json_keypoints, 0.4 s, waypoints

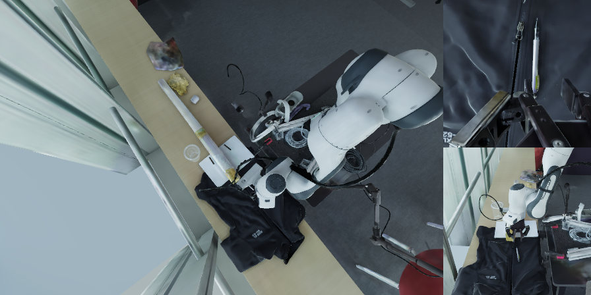R 511 60 132, -1 0 -100, -98 -18 1, 39. Camera 700 -8 1102, -16 -23 -96, -82 57 0
{"arm": {"points": [511.6, 60.4, 252.3, 539.8, 65.7, 132.1, 481.9, 54.9, 132.5]}}

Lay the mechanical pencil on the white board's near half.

{"arm": {"points": [511.0, 61.2, 143.2, 534.9, 65.8, 23.1, 486.2, 56.6, 23.3]}}
